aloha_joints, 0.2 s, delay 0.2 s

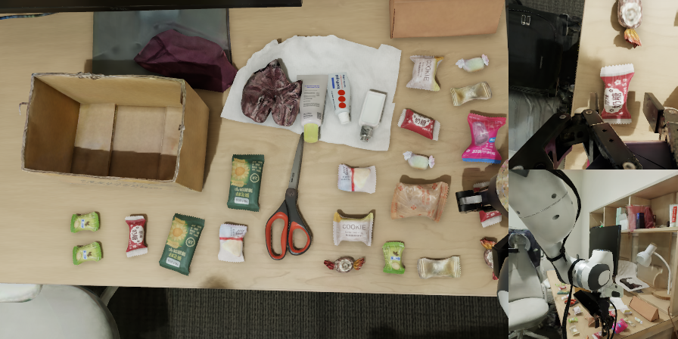R joints -68 40 54 -126 -52 140 25, 527 -108 33, 1 1 -100, 1 100 1, 49. Camera 469 132 868, 19 12 -97, -14 -98 -15
[-1.193, 0.706, 0.944, -2.200, -0.912, 2.450, 0.428, 0.55]

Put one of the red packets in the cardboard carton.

[-1.156, 0.733, 0.906, -2.176, -0.943, 2.455, 0.448, 0.55]
